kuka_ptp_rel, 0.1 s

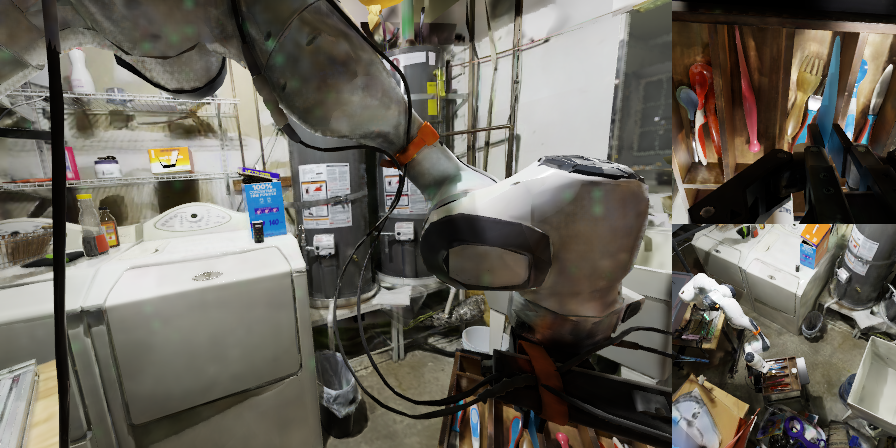R joints -25 53 -17 -90 44 142 -86, 571 -419 -89, 24 10 -97, -32 95 2, 9. Camera 180 -468 244, 68 71 -17, 71 -70 -6

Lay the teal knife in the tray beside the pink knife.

PTP_REL {A1 -0.46, A2 1.37, A3 -0.16, A4 2.07, A5 -0.16, A6 -0.65, A7 0.50}
GRIP(0.5)
